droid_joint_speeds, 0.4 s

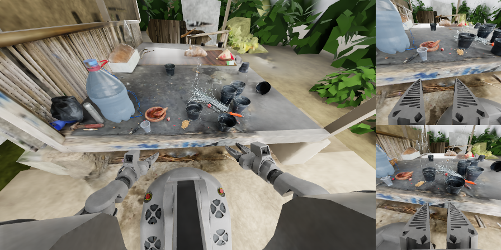R joints -118 -3 22 -156 10 -33 20, 324 -272 172, 81 15 -57, 18 -98 0, 60. L joints 110 4 -4 -148 -1 36 -7, 339 215 101, 78 -11 -62, -13 -99 0, 102. Base. Head -5 50. Camera 46 19 699, 65 -7 -76, -7 -100 3

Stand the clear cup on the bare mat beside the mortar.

[0.00, 0.00, 0.00, 0.00, 0.00, 0.00, 0.00, 0.50, 0.00, 0.00, 0.00, 0.00, 0.00, 0.00, 0.00, 0.16, 0.046, 0.018, 0.003, 0.00, 0.00]
